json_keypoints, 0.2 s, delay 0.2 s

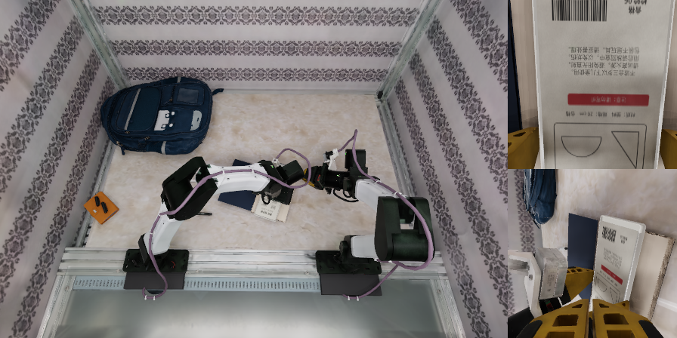R 265 -172 100, 36 80 -48, -7 -48 -87, 0. L 238 -72 24, 29 -8 -95, -31 -95 -1, 78. Camera -193 -9 954, 49 1 -87, 1 -100 0
{"right": {"points": [221.9, -268.9, 157.6, 265.5, -167.6, 109.2, 264.0, -177.3, 91.7]}, "left": {"points": [203.1, -62.0, 138.9, 222.6, -118.5, 23.9, 252.9, -25.4, 25.0]}}

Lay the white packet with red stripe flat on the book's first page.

{"right": {"points": [221.7, -268.9, 157.5, 265.2, -167.5, 109.2, 263.8, -177.2, 91.8]}, "left": {"points": [203.1, -62.0, 138.9, 220.9, -124.6, 23.9, 255.0, -19.4, 25.2]}}
